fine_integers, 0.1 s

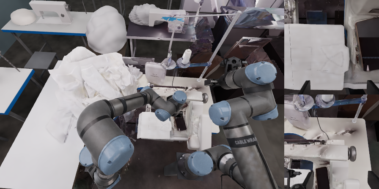R 374 -359 551, 48 0 -88, 3 -100 1, 88. L 301 -171 211, 0 0 -100, 0 -100 0, 88. Camera -93 11 1160, 52 3 -85, 7 -100 1
37396,-35877,55146,30392,467,7752,8759,30081,-17124,21130,-31383,-38,44,8756

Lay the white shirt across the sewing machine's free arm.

done
